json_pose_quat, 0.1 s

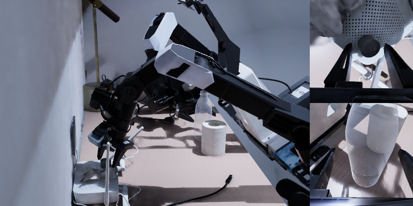R 144 -80 82, -42 89 -19, 90 43 -1, 95. L 499 164 59, 32 -7 -94, 66 -70 28, 47. Camera 596 1406 632, -18 -93 -31, -98 19 0
{"right": {"position": [0.144, -0.080, 0.082], "rotation": [0.539, -0.414, -0.650, -0.339], "gripper": 0.095}, "left": {"position": [0.499, 0.164, 0.059], "rotation": [0.096, 0.911, 0.378, 0.135], "gripper": 0.047}}

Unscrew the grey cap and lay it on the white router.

{"right": {"position": [0.151, -0.095, 0.091], "rotation": [0.535, -0.423, -0.645, -0.345]}, "left": {"position": [0.491, 0.166, 0.079], "rotation": [0.095, 0.911, 0.378, 0.134], "gripper": 0.048}}
